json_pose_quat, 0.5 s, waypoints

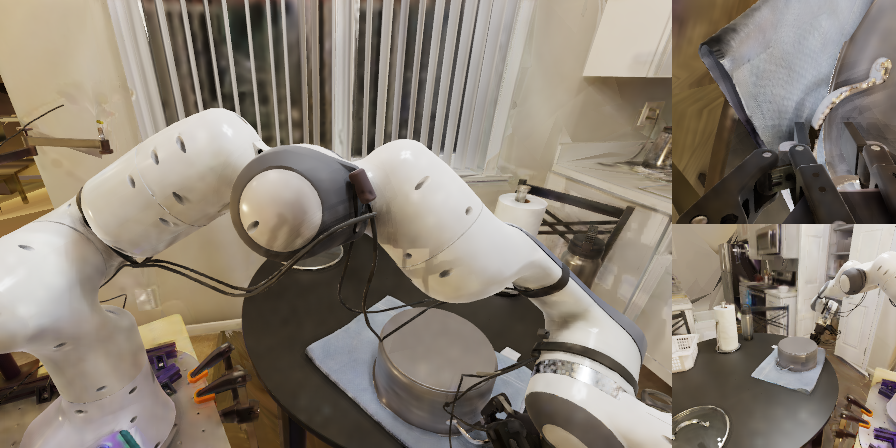R 531 -329 28, 9 61 -78, 12 77 62, 30. Camera 91 -482 628, 51 75 -43, 83 -56 1
{"arm": {"position": [0.531, -0.329, 0.028], "rotation": [0.022, 0.074, 0.942, 0.327], "gripper": 0.030}}

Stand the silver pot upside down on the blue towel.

{"arm": {"position": [0.529, -0.351, 0.068], "rotation": [0.026, 0.075, 0.944, 0.320]}}
